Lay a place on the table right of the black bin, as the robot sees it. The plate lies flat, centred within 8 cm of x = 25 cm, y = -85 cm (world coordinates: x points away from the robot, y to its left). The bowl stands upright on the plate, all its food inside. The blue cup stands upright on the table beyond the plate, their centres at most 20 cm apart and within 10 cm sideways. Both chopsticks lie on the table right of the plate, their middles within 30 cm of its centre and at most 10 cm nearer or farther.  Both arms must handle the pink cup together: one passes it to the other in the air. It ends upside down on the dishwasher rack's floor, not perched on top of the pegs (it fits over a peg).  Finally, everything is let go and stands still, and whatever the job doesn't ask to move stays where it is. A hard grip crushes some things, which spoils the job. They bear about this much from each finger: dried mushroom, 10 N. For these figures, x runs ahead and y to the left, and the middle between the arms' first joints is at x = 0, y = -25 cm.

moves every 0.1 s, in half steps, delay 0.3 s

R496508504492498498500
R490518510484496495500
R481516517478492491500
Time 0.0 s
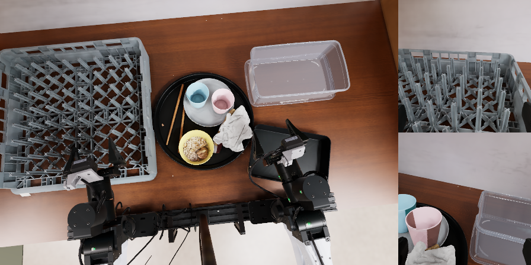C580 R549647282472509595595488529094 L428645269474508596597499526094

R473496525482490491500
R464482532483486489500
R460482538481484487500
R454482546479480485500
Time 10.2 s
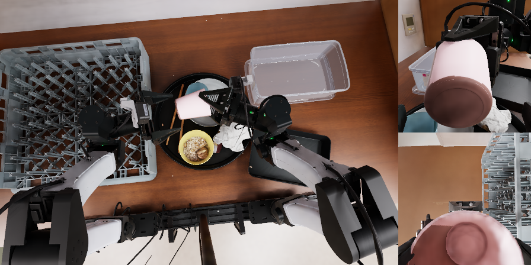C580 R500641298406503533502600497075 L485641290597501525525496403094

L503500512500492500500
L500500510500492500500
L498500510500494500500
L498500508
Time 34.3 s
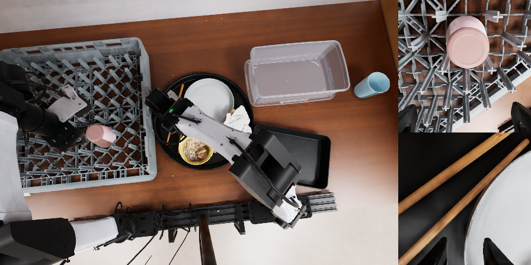C580 R489688300508594532571472564030 L412650277500600498579499438077

R517526489494502494492
R514522491496500494492
R510512494498500496492
R504504500500500498493
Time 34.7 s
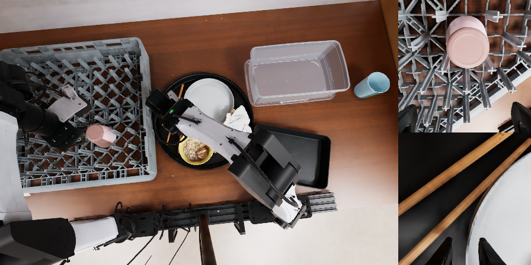C580 R489689300508594532571472564023 L412650277500600498579499438077

R500500502500500500494
R500500502500500500495
R500500502500500500495
hold
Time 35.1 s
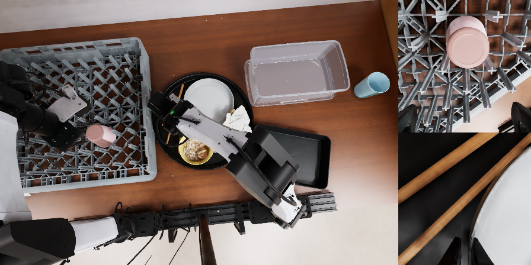C580 R491692299511595530571471565009 L412650277500600498579499438077

hold
hold
R485492513502500502506
R471484525504500504500
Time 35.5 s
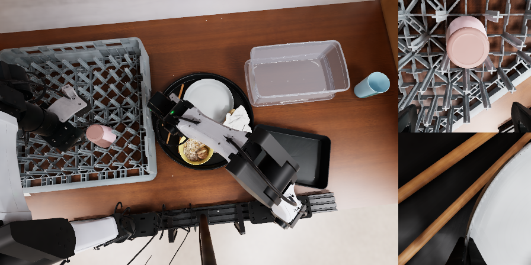C580 R491692299511595531571471565003 L412650277500600498579499438077

R464460530506500506500
R467438528506500508500
R475400523506502508500
R479374523508502508500
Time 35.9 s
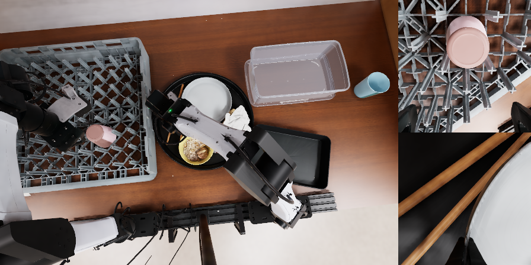C580 R489691301511594531571471564003 L412650277500600498579499438077

R511370513508504506500
R538368502506508504500
R564380497506512504500
R568386507510514508500
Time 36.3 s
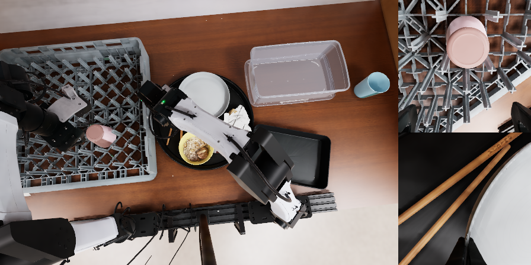C580 R486681302511595529571472565003 L412650277500600498579499438077

R558408507512514509500
R554434499508510504500
R536456496506508502500
R528462497504506500500
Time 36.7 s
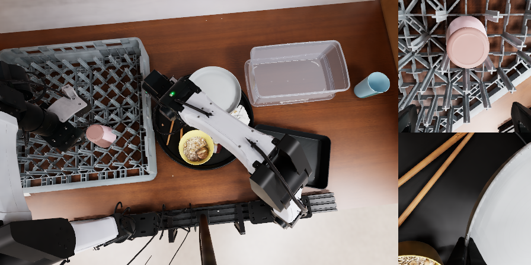C580 R493670301513595528573472563003 L412650277500600498579499438077

R520462499506504502500
R516462503508504504500
R514462503508504504500
R514460503508504504500
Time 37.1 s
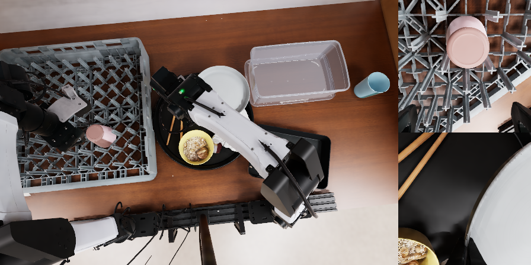C580 R499666300514595527575472560003 L412650277500600498579499438077

R512460503508504504500
R512460503508504504500
R510466502508504504500
R508478502506502502500
R506494502
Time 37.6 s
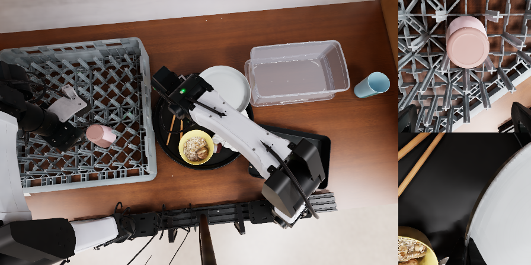C580 R500665300514595527575472560003 L412650277500600498579499438077

R506502502
R504504502
R502504502
R502504500
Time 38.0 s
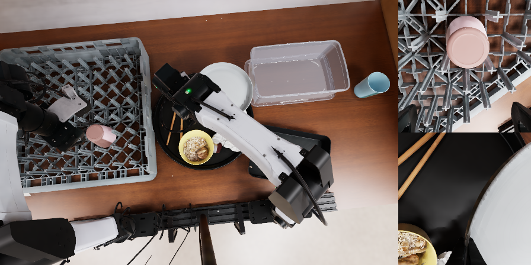C580 R501661301512595529576472559003 L412650277500600498579499438077

hold
hold
hold
hold
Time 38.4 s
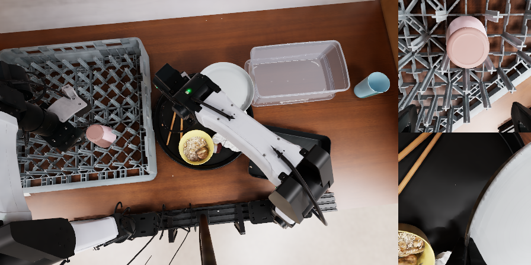C580 R501661301513595530576471558003 L412650277500600498579499438077

R528500497498508498500
R558500493498514498500
R604496493500526500500
R630486498504534502500
R644482503506538504500
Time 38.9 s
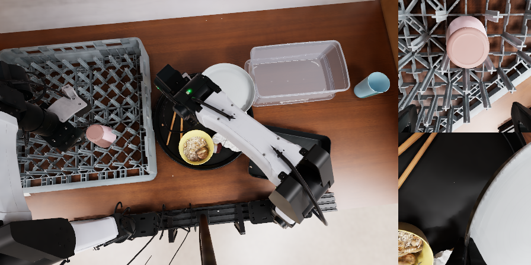C580 R504662300515595528577471558003 L412650277500600498579499438077

R646488505506540504500
R648494503504538502500
R646498503502536502500
R646498501502534502500
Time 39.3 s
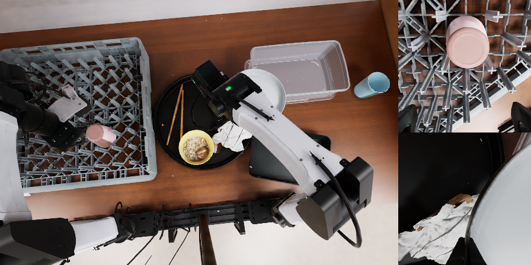C580 R527661299520595524586471541003 L412650277500600498579499438077

R646498501502532500500
R646498501500532502500
R646498503500530502500
R646498503500530502500
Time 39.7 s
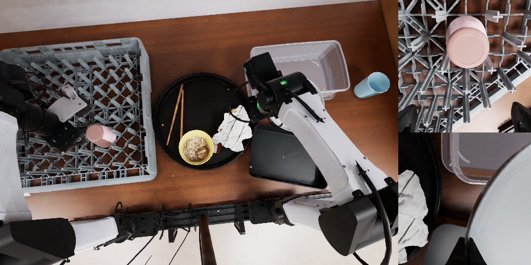C580 R555661299526595519594471516003 L412650277500600498579499438077

R642500503500528504500
R642500507502528504500
R643500517504530504500
R645504523502530504500
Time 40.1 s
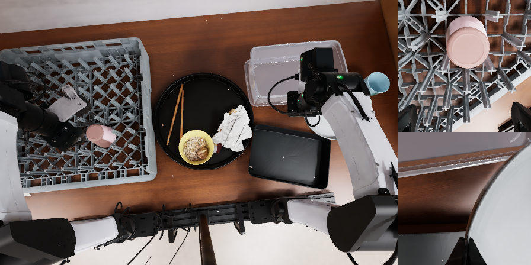C580 R583661298531594512595470492003 L412650277500600498579499438077

R645510519502532504500
R622534512500534506500
R598558505498536508500
R560592505498536508500
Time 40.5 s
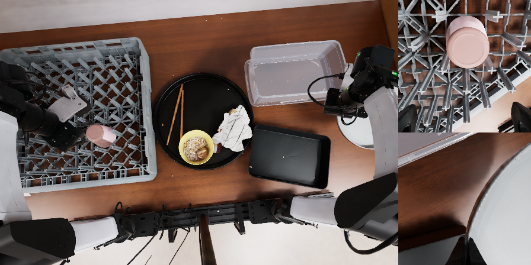C580 R609661297533594505590469470003 L412650277500600498579499438077

R536616506498538506500
R514614509500532504500
R502612502500526504500
R502588502500518502500
